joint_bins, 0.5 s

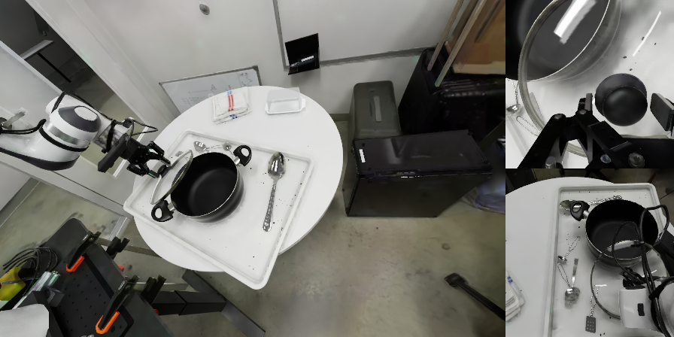R joints 41 44 -15 -122 -36 152 10, 468 159 105, 9 -45 -89, -80 50 -33, 66. Camera 391 -463 604, 35 49 -80, 52 -81 -26

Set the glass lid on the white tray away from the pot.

128 128 128 128 127 128 130 22
